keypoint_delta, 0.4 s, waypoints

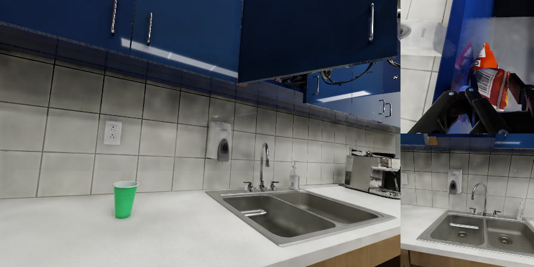R 417 -392 856, -81 30 50, -26 -95 16, 44. Camera 297, 0 -6 100, 100 -8 0

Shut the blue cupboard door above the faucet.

R587468446498495500500503498
